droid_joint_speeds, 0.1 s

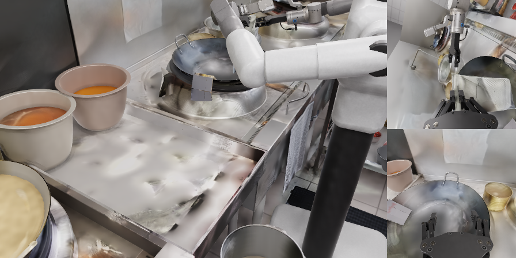R joints 101 102 -127 -98 82 -10 11, 489 -480 346, 95 18 -24, 18 -98 -2, 70. L joints -77 11 74 -71 -15 -21 -40, 459 -228 446, -4 -95 -30, -44 28 -85, 9. Camera 69 1132 875, 34 -75 -56, -91 -42 0

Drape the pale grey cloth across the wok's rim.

[0.00, 0.00, 0.00, 0.00, 0.00, 0.00, 0.00, 0.02, 0.16, -0.16, 0.11, 0.37, 0.17, -0.39, 0.13, 1.00]
